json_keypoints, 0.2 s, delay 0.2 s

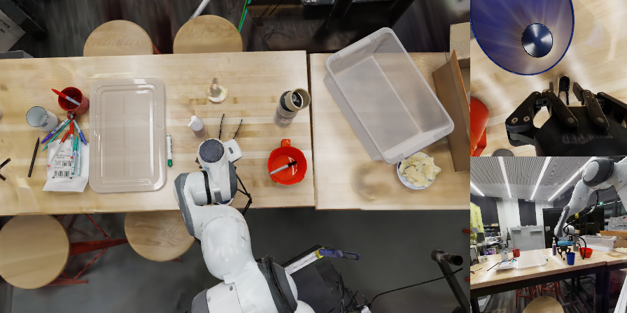R 516 -100 27, -2 2 -100, 75 67 -1, 46. Camera 349 -83 1401, 12 -7 -99, -50 -86 0
{"arm": {"points": [518.7, -102.2, 146.9, 491.4, -122.1, 27.1, 540.4, -78.2, 26.8]}}

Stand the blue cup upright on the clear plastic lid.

{"arm": {"points": [519.0, -103.1, 222.7, 492.0, -123.5, 103.0, 541.0, -79.6, 102.5]}}
